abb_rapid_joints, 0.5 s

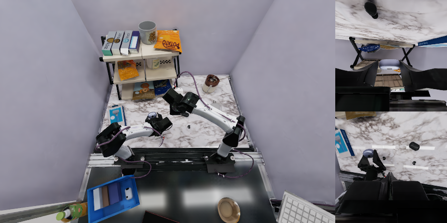R joints 57 100 104 -68 21 48, 242 8 242, 52 17 -84, 10 -99 -14, 0. L joints -56 85 42 -29 -43 110, 277 150 109, 70 20 -68, -34 94 -8, 63. Camera -166 47 964, 49 0 -87, -1 -100 0
T_ROB_R: MoveAbsJ [57.1,99.5,104.3,-67.8,20.8,48.2], vmax, fine, tool0;
T_ROB_R: g_MoveTo 0.0;
T_ROB_L: MoveAbsJ [-56.2,84.6,42.1,-28.8,-43.5,109.6], vmax, fine, tool0;
T_ROB_L: g_MoveTo 62.8;

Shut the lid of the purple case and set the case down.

T_ROB_L: MoveAbsJ [-38.9,93.7,52.5,-32.4,-20.5,111.4], vmax, fine, tool0;
T_ROB_L: g_MoveTo 22.1;
